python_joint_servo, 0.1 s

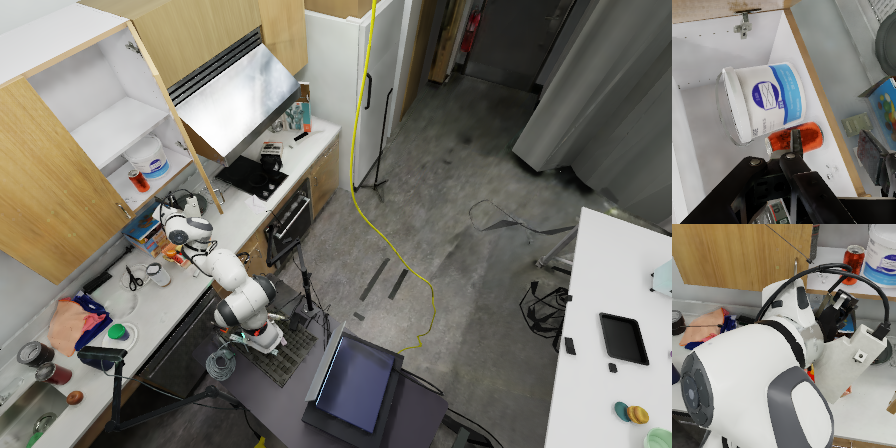R joints -11 -42 -4 -144 -52 165 -27, 507 -127 657, 84 -40 -36, -25 30 -92, 45. Camera -697 215 1871, 35 -47 -81, -80 -60 0
arm.servo_j([-0.193, -0.739, -0.073, -2.515, -0.912, 2.887, -0.478])
arm.gripper.move(0.045)

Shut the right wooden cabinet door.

arm.servo_j([0.053, -1.056, -0.400, -2.617, -0.629, 2.692, -0.659])
